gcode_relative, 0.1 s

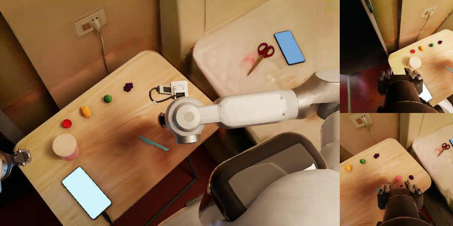R 433 -127 192, 41 -13 -90, -33 -94 -1, 50. L 480 309 290, 41 -7 -91, -17 -99 0, 49. Camera 24 99 1187, 39 -20 -90, -47 -88 0

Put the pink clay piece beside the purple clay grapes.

T1 G91 G1 X0.3 Y0.2 Z-0.9
T2 G91 G1 X0.0 Y0.0 Z0.0 A0.0 B0.0 C0.0 S50.3
